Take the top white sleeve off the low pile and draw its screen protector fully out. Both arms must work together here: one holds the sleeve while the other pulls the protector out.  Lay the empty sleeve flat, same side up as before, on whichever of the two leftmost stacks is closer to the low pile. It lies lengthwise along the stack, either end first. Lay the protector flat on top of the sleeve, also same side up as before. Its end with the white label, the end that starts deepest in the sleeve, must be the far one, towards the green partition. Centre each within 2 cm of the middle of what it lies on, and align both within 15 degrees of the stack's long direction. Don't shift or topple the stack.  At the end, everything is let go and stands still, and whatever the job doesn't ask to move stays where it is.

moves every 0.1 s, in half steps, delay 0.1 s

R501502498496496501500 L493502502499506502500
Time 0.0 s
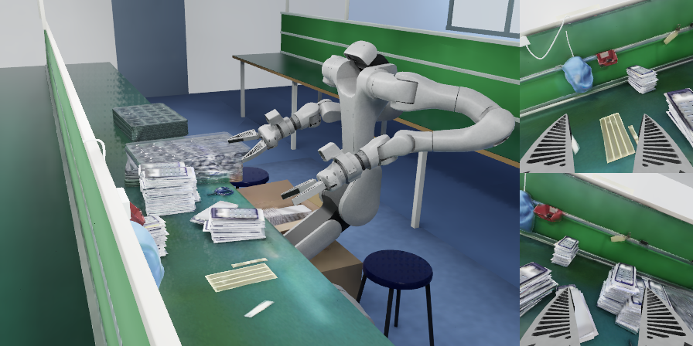C520 R474655743412534468456467584119e636620779 L520656625412537471480526594119e670594622

R500506494492494499500 L485506505501514503500
R499510491488490498500 L476510506500522506500
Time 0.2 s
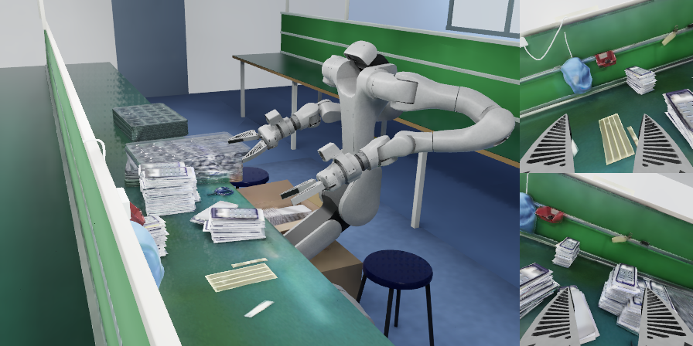C520 R474655743413534466455469584119e635620779 L518655626411536474482526595119e670593621

R497510486485488499500 L473514511497528508500e508508513
R495512483481484495500 L466514513490538511500e503522510
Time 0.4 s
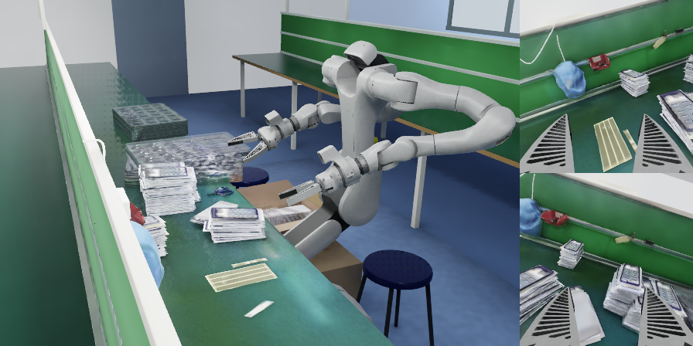C520 R475657741415533459450474583119e633623779 L515658628407534485494526596119e670593621

R493516478478478490500e455554531 L459508508486544516500
R490518475478476484500e434570542 L459508513478550520500
